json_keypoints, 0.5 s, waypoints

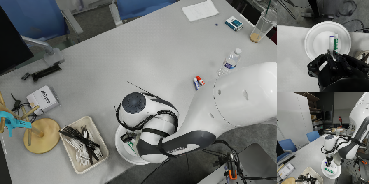R 488 157 63, -1 -1 -100, -6 100 -1, 18. Camera 277 276 934, 40 -24 -89, -53 -85 0
{"arm": {"points": [489.3, 157.3, 182.9, 489.2, 137.5, 63.0, 486.8, 175.6, 62.8]}}

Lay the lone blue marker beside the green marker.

{"arm": {"points": [476.2, 157.3, 176.1, 477.3, 147.9, 56.1, 474.7, 167.7, 56.1]}}
